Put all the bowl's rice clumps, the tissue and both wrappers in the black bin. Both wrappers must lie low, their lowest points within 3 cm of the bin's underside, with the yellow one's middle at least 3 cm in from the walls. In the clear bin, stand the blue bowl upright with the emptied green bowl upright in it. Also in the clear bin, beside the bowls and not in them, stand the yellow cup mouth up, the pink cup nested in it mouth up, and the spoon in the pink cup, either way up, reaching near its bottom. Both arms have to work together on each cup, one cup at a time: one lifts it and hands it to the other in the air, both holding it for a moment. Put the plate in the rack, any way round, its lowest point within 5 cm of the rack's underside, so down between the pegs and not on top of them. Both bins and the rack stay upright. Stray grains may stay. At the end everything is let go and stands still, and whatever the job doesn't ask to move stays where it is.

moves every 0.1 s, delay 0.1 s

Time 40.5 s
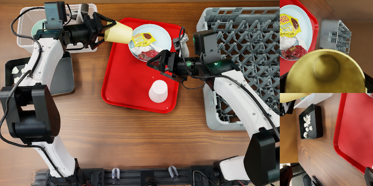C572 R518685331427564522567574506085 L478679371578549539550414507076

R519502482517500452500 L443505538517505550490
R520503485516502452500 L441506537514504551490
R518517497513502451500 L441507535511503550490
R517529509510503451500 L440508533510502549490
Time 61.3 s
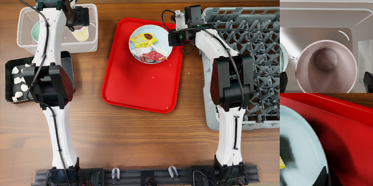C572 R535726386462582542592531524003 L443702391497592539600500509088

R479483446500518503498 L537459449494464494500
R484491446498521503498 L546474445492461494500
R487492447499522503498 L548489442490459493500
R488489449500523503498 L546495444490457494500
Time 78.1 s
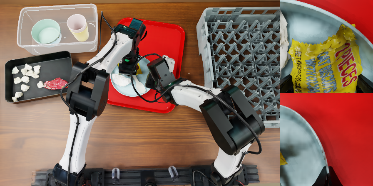C572 R520730344482583552593531482003 L495730355500600500510500599065

L500502498
L500502498
L501502499
L501502499
L501502499
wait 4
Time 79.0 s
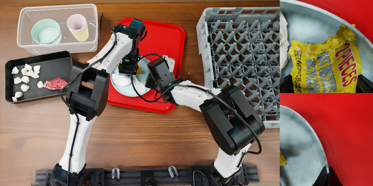C572 R520730344482583552593531482003 L495730355500600500510500599065

hold
hold
hold
L502478506504500498500
L505454513508500497500
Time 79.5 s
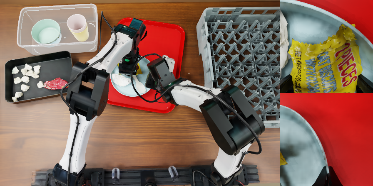C572 R520729344482583553593531483003 L495730355500600500510500599065

L498442512508500497500
L493434514511500496500
R500502498 L488437511510500496500
R500502499 L487435512512500496500
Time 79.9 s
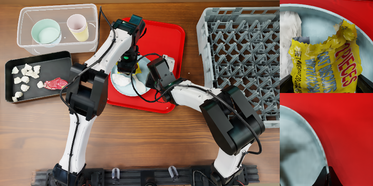C572 R520729344482583554594531484003 L492724353499600495511505599065

R500502499 L491453509509500497500
R499502499 L495474503505500498500
R500502499 L498479503505500499500
R499502499 L499479504505500498500
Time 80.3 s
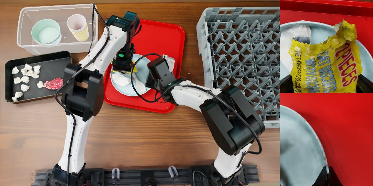C572 R520729344482583554594531483003 L490721353499600495511505599065

R500502499 L499479504505499498500
R499502499 L499479504505499498500
R499501499 L499479504505499499500
L498479504505499499500
L499479505505499498500
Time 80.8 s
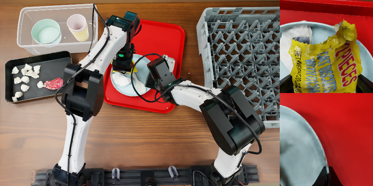C572 R520729344483583553593531482003 L490721352499600494511506599065

L499480505506499498500
L499482505505499499500
L500489503503500499500
L500498502
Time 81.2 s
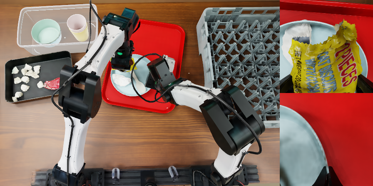C572 R520729344483583553593531482003 L490715353501600499511501599065

hold
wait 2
L485491499502499500500
L471481497504498499500
L447479491505497499500
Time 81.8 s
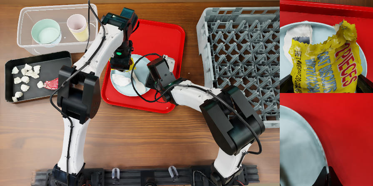C572 R520729344482583553593531483003 L486714352501600498509502600065

L431480489505498500500
L422487483502498501500
L420494482500499502500
L421497481499501502500
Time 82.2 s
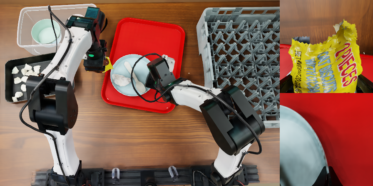C572 R520729344482583553593531483003 L460708347502600503500497600065

L421498482500502502500
L421499482500502502500
L421500482500502502500
L420505486500502502500
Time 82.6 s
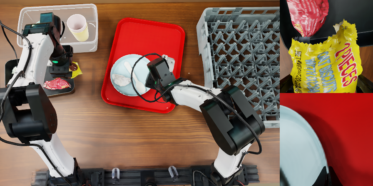C572 R520729344482583553593531483003 L431706341501600502494498600065

L419509489500503502500
L419511488499503502500
L418512489499503502500
L438536488496504500500
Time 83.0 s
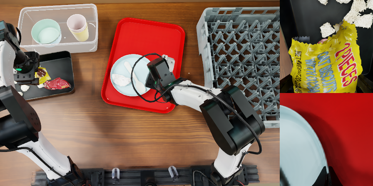C572 R520729344482583553593531483003 L403706335499600504489495599065

L459557485494505498500
L483564490493506497500
L500563490492506496500
L505544494494504497500
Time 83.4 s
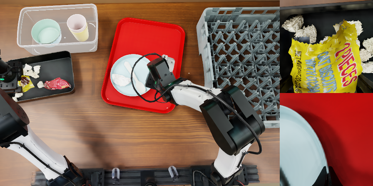C572 R520729344482583553593531483003 L391721332500600503490497599065

L505527495496503498500
L504518497497502498500
L504515498497502499500
L504515498497502499500
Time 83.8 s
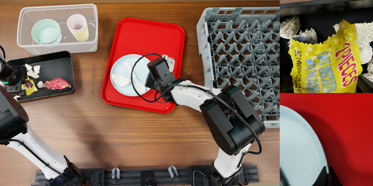C572 R520729344482583553593531483003 L391724331500600502491498600065

L504515497497502498500
L503514497496501498500
L503511497497501499500
L502505499
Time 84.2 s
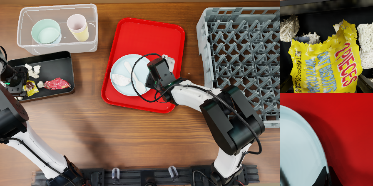C572 R520729344482583553593531483003 L392727331502600500492500600065

hold
hold
hold
hold
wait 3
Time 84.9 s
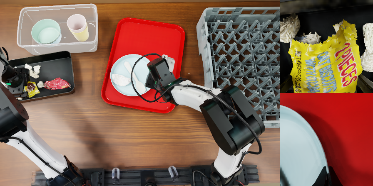C572 R520729344482583553593531483003 L392728330501600499492501600065

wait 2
L499499500500500500514
L499499500500500500514
L499499501500500500507
hold
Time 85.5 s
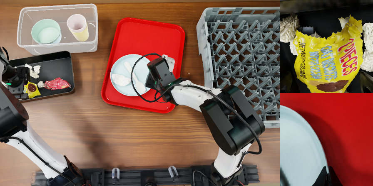C572 R520729344482583553593531483003 L392728330501600499492501600078

hold
hold
L495473507504500502500
L491446513508501505500
L511441510507505506500
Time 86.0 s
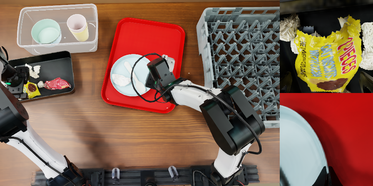C572 R520729344482583553593531483003 L392724331502600499492501600078

L533443504506509506500
L559459503504512505500
L574478501502512504500
L580492500501510504496
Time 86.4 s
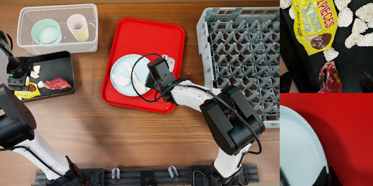C572 R520729344482583553593531483003 L408711334496600503508497600078

L578494500502508504500
L575491502504507504500
L574488503504506504500
L575491508504506505500
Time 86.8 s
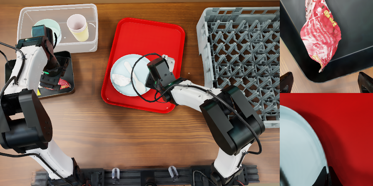C572 R520729344482583553593531483003 L437711336493600504525498597075

L575494511504505505500
L575494511504505504495
L574494511504504504495
L574496507502505504500
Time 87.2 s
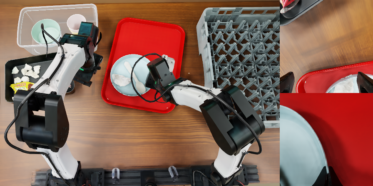C572 R520729344482583553593531483003 L465710340490599509539496592070

L575497505502505505500
L562509508502505505500
L549522510503506505500
L518536503500502505500
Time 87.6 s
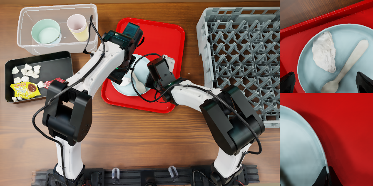C572 R520729344482583553593531483003 L489713342486598511551498586070

L497542499498499504500
L488529496497497503500
L489518494497498503500
L492508497499497502500
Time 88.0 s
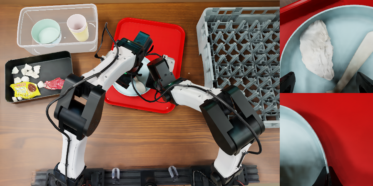C572 R520729344482583553593531483003 L491722341483598510552500585070

L493505499499497501500
L493505498
L493505498
L494505498
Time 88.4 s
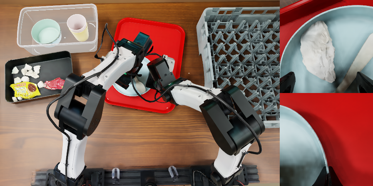C572 R520729344482583553593531483003 L490722341483598510552501586070

L496503499
L498502500
L499502500
hold
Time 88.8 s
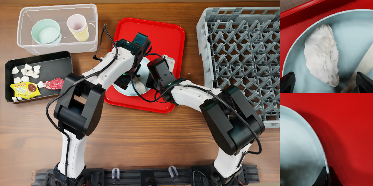C572 R520729344482583553593531483003 L489723341483598509550501587070

hold
hold
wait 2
L497507501500499500495
L495513501500497500495
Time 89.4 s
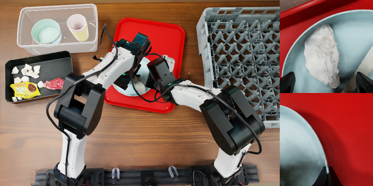C572 R520729344482583553593531483003 L489724341483598509550501587068

L492518499500495501495
L492520499499494501500
L495512499499496501500
L498505499
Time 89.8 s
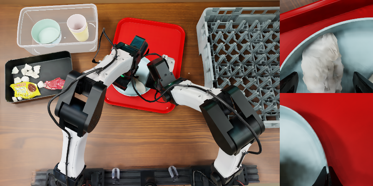C572 R520729344482583553593531483003 L487729341482598508546501589063

hold
hold
hold
hold
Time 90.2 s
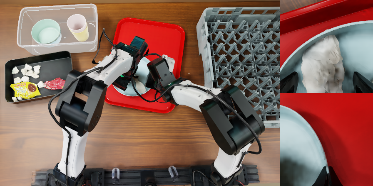C572 R520729344482583553593531483003 L487730341481598508545501589063

L499501499500500500495
L499501499500500500495
L499501498500500500495
L499501498499500500495
L499501497499500500495
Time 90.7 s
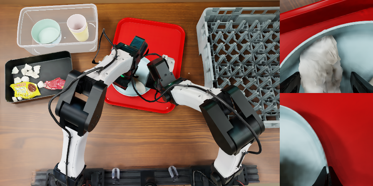C572 R520729344482583553593531483003 L487730342482598509545500590056

L499501497499500500495
L499500498
L499500498
L500500498
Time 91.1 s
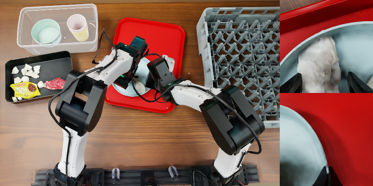C572 R519729344482583553593531483003 L487730342482598509545500590051

L500500498
hold
L500500498499500500495
L500500498499500500495
L500500499499500500495
L500500499499500500495
L500500499499500500495
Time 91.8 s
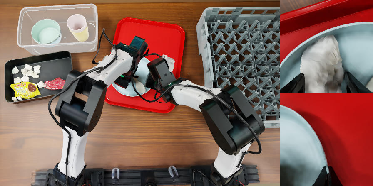C572 R519729344482583553593531483003 L487730342482598509544500590043

L501500499500500500495
L501500499500500500495
L501500499500500500495
L501500499500500500495
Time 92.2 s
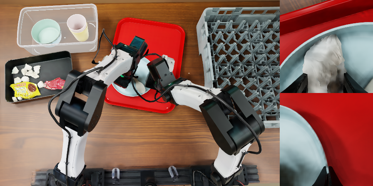C572 R519729344482583553593531483003 L487730342481598509544500590038

L501500500500500500495
L501500500500500500495
L504478507504500498509
L508456514508500496500
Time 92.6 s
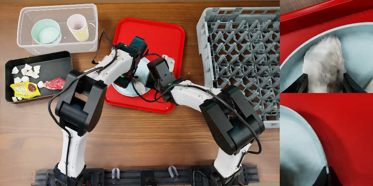C572 R519729344482583553593531483003 L486730341481598507544502590038

L502444516509500495500
L496433521512500495500
L493435523513500494500
L493443522512501495500
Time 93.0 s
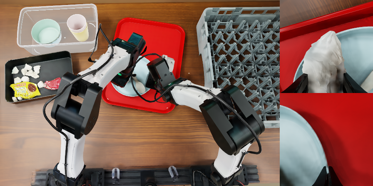C572 R519729344482583553593531483003 L483719340481598506542503591038

L495470512506502498500
L498493504501503500500
L501496505502503500500
L501495506502502499500
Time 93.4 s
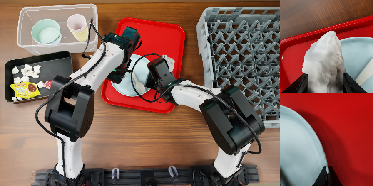C572 R519729344482583553593531483003 L481716340481598506543503590038

L501495507503502499500
L501494507503502499500
L501494507503502499500
L502493508503502499500
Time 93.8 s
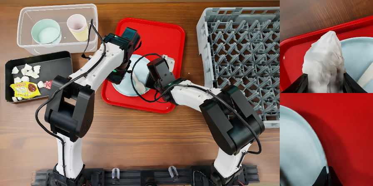C572 R520729344482583553593531483003 L481716340481598505543504590038

L502493508503501499500
L502493508503501499500
L502494507503500499500
L502494506503500499500
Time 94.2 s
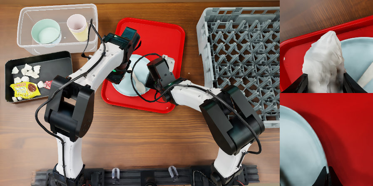C572 R520729344482583553593531483003 L481716340481598506544504590038

L502495504
L501496504
L501496503
L501497502
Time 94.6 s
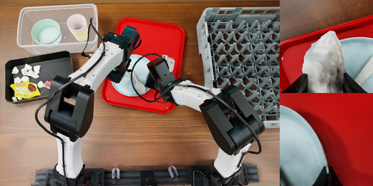C572 R520729344482583553593531483003 L481715341481598507544502590038

L500498501
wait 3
L485489503503497499500
L471479507505493498500
L445476509504488499500
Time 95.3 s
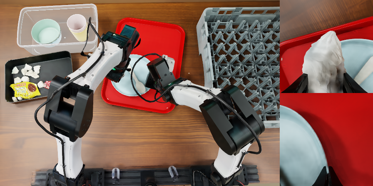C572 R520729344482583553593531483003 L478713343482598509541500591038

L428480508502485500500
L419490509500484501500
L417496512499484501500
L418499511498485501500
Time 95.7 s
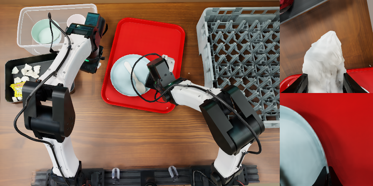C572 R520729344482583553593531483003 L451707348481598509520495598038

L418503511497485501500
L418513507494485500500
L419520505493485500500
L437540499492488499500
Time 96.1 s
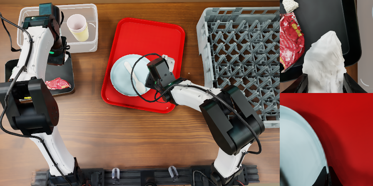C572 R520729344482583553593531483003 L420705353479598507499493600038

L455558494491492498500
L479565492491496498500
L496564491492500498500
L505546488492501498500
